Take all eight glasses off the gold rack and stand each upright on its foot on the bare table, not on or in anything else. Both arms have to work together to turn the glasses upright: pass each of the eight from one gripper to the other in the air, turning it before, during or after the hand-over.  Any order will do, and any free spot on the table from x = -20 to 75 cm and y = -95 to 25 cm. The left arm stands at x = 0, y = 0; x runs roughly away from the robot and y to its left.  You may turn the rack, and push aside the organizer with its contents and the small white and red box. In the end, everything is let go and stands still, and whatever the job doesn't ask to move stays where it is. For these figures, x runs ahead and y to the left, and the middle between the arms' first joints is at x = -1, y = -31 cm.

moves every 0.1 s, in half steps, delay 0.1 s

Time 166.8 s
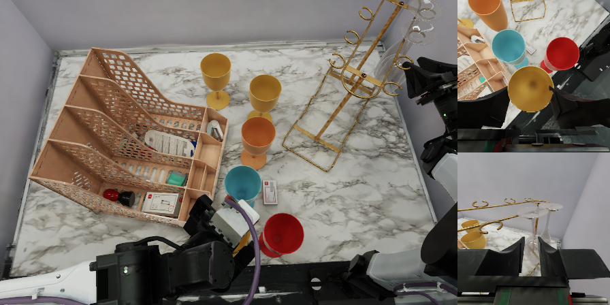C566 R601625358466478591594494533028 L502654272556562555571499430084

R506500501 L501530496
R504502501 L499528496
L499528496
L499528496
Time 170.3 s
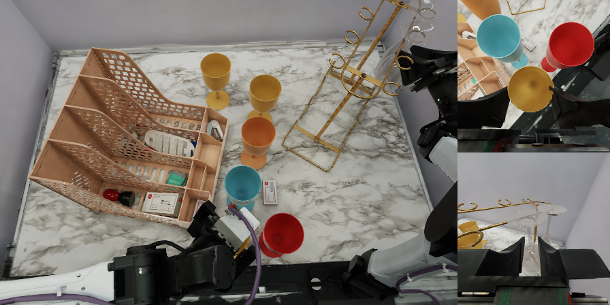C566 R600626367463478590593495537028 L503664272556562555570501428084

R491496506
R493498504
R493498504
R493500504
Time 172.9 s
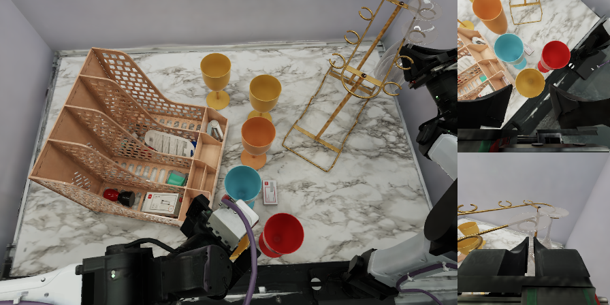C566 R600625368462477590593494537009 L502647270557562554572495431087

R542448458513514493492 L487444515488460466500
R560446446513518493492 L487448517488458464500
R554450422508518498492 L492448518488460464500
R538458403501514506492 L494450520490462463500
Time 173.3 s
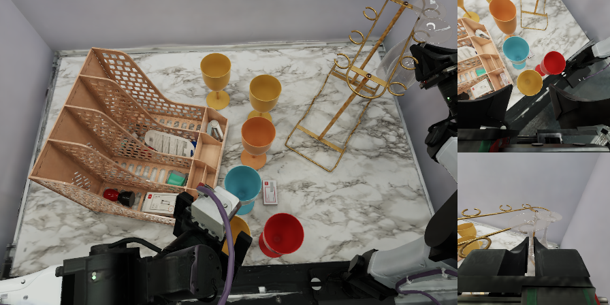C566 R605621365467476591594491532009 L500641271556558560581480444087

R507470402496504511492 L496452517493466467500
R482478402492496518492 L494456518493468469500
R472488402488492521492 L494458520495468468500
R470500402485490526492 L494460518495470468500
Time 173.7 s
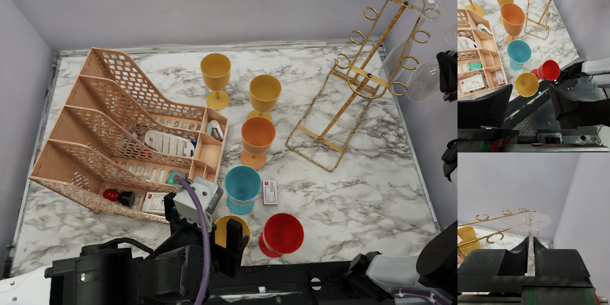C566 R609614352474474593596493526009 L500638273554554564584466458087

R460502402482490529492 L492462518495470466500
R452502406481488533492 L492464518497472466500
R447506409479488533492 L494470518497472466500
R439508417478488538492 L492478518497472466500
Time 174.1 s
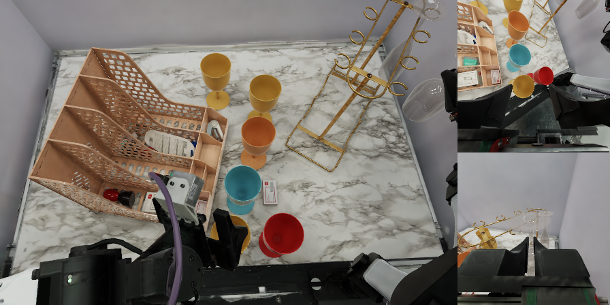C566 R605610338475475594596504527009 L498633274553549569583453470087

R432512425475490544492 L492482520497472466500
R435520439475490544492 L494484518497474468500
R431522448474492547492 L494480518497474466500
R427524457472494551492 L492478520498472462500
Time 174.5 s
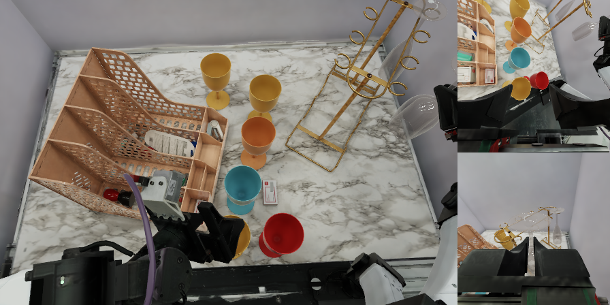C566 R595606326475477594594518529009 L497632276552544573578440480087

R438530469472494549492 L492480518498474466500
R432526478474498551492 L490478519498474466500
R434524488472500551492 L492474518500476463500
R441524495474504549492 L492478518500476465500
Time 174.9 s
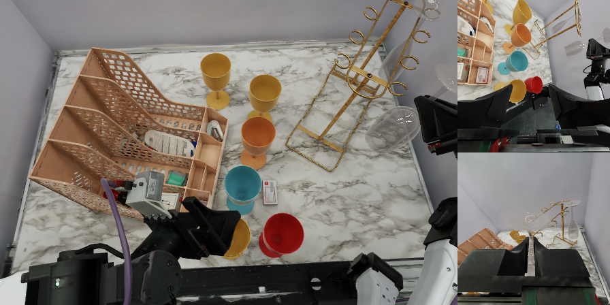C566 R582604320474480594588534532009 L496630278550538578569429490087

R440514499476506548492 L488478519500478465500
R441500501479510546492 L488472521502478463500
R439486503483510543492 L488472521502478465500
R437474504488512539492 L487470523504478464500
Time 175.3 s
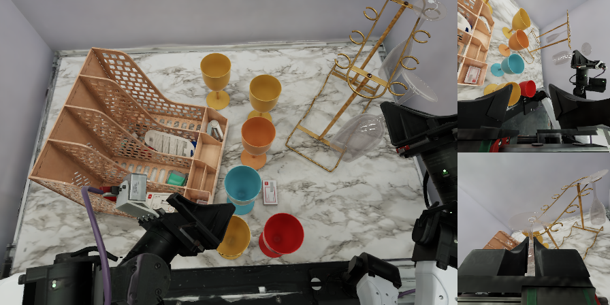C566 R569607319473486595578555530009 L494628279549531581558418496087

R442468507490516539492 L487468523504478464500
R444466508490518539492 L485468524504480464500
R445462512493520541492 L481462525506480462500
R451456519493522543492 L477456528506480462500
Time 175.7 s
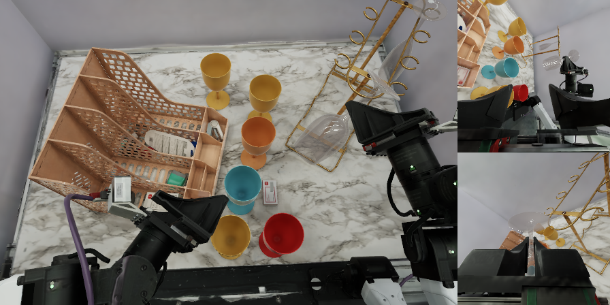C566 R554605319472490596568569527009 L492625281547523585544410500087

R452456523495524542492 L478454530506482462500
R450454525495522544492 L470444540506482462500
R448444526498522546492 L465434545508484461500
R450434525501522549492 L465432545507486466500
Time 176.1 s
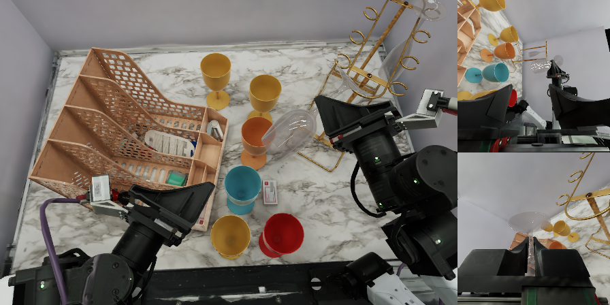C566 R541605321476497597559579517009 L488618285544512589526403500087

R450422525504520552492 L466426542506494470500
R448418524504518554492 L470424541507498476500
R448418524504516556492 L470416540505502476500
R442422525504514556492 L471402537507506476500
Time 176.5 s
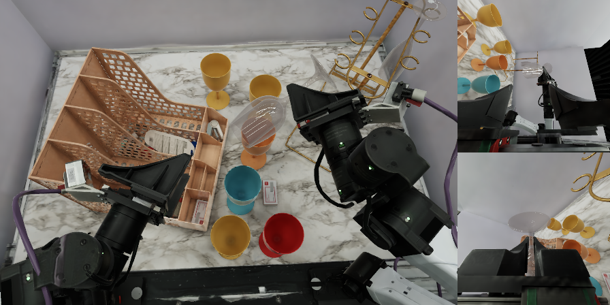C566 R529603326483501599549587508009 L481610294537505593513401500087

R440420526503514559492 L472398533507508478500
R440424526502512557492 L476408530506510482500
R438424526500512557492 L486424530504512489500
R438428526500512557492 L497440533502514491500
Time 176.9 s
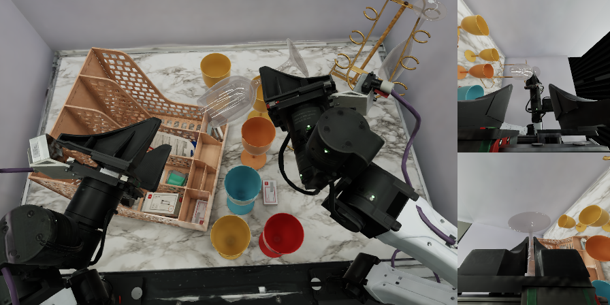C566 R517597330488502599535594503009 L474596301534497594500400497087

R444434523500510555492 L507454531501514496500
R451444519501508549492 L518468535500514498500
R461456517499508543492 L523472532500514498500
R468460513500506537492 L523472530502510498500
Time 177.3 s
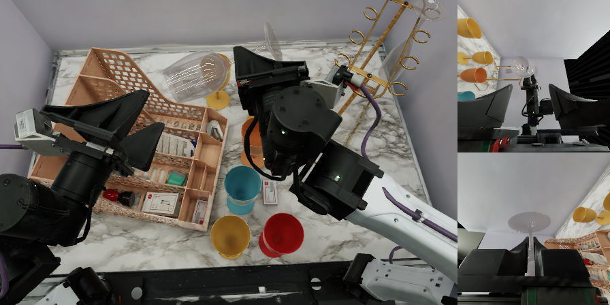C566 R507591334493502600517599500009 L472590307535496594497400497087

R479466509501504531492 L519474520503508497500
R492472502501502522492 L516472515505508497500
R500476498502500518492 L511466514507506494500
R502476498503500516492 L508460517509504494500
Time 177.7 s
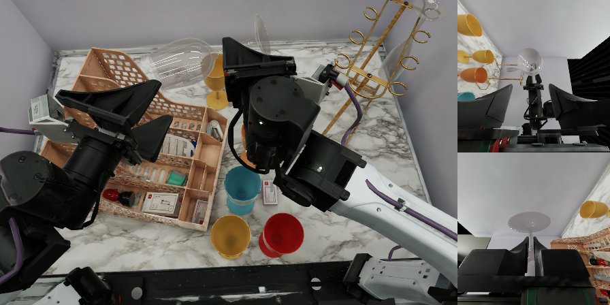C566 R503589336496502600508600498009 L475592311538500593499400500087

R499478496503498514492 L510460516511504493500
R499478496503498514492 L510462516511504493500
R499478496503498512492 L508460517511502493500
R499480496505498511492 L507458513511502493500
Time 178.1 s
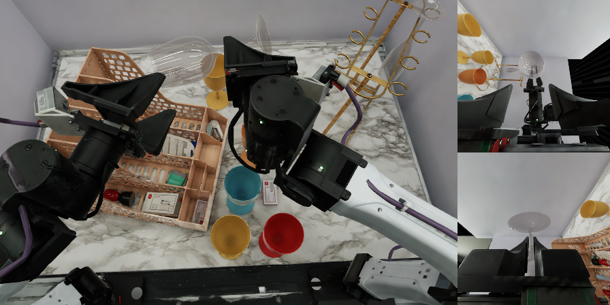C566 R504589336496502600506600498009 L476592314538501592499400501087

R500486498504498507492 L504456507511502493500
R498492498 L501458504511502493500
R498494498 L500462502511502493500
R498494498 L498460498511502493500
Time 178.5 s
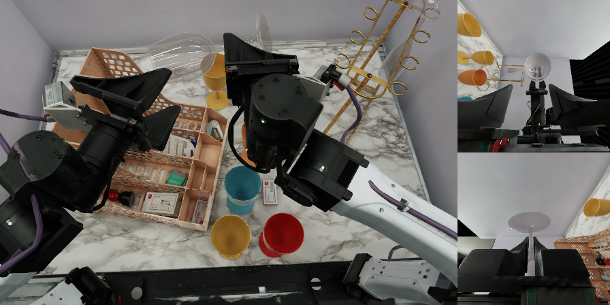C566 R504587336496502600503600499009 L478593316538502592500400502087

R498496498 L498460498511502493500
L498462498509502496500
L498464498509502496500
L502476498507502496500
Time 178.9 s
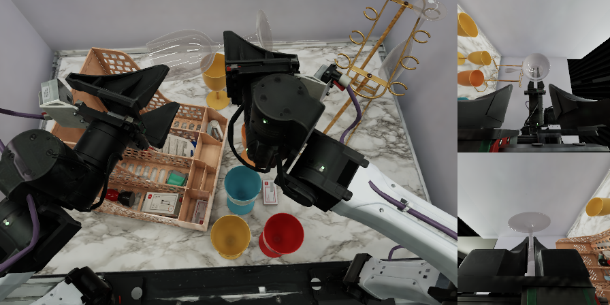C566 R503586336496500600502600500009 L477590316539499592498400499087

L502492500
R500504500 L502504502
R500504500 L502508502
R500504500 L502510502
